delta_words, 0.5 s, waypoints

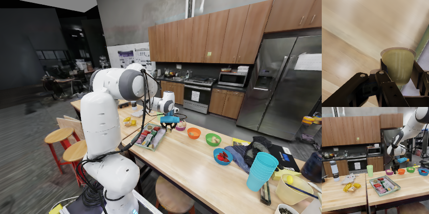R 35 592 740, -2 100 -3, -100 -2 9, 35. Camera 701, -2 44 90, 100 5 0

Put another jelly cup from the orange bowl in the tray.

R left 106 down 5 near 29 tipaway 1 cw 15 tipright 1 close 35
